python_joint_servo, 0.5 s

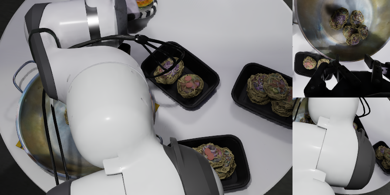R joints -13 44 -8 -77 6 121 37, 701 -241 163, 1 0 -100, 85 53 0, 71. Camera 141 -13 1105, 40 -25 -88, -53 -85 0
arm.servo_j([-0.231, 0.767, -0.137, -1.336, 0.110, 2.104, 0.649])
arm.gripper.move(0.071)

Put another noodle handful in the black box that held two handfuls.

arm.servo_j([-0.217, 0.778, -0.138, -1.317, 0.111, 2.096, 0.677])
arm.gripper.move(0.070)
